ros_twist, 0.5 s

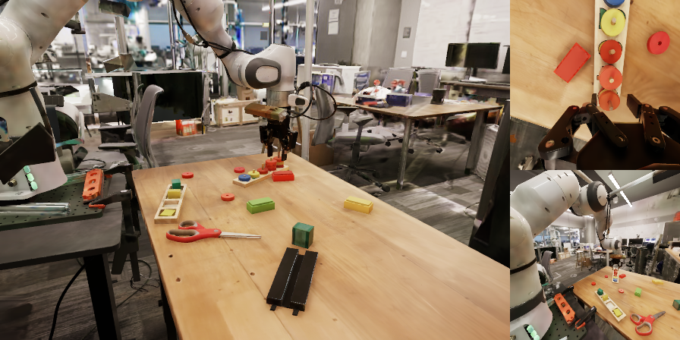R 679 101 49, -3 0 -100, -55 83 2, 51. Camera 329 -934 389, 24 91 -34, 97 -26 0

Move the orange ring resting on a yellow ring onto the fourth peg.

twist: {linear: {x: 0.000, y: 0.001, z: 0.000}, angular: {x: 0.00, y: 0.00, z: 0.00}}
gripper: {position: 0.024}
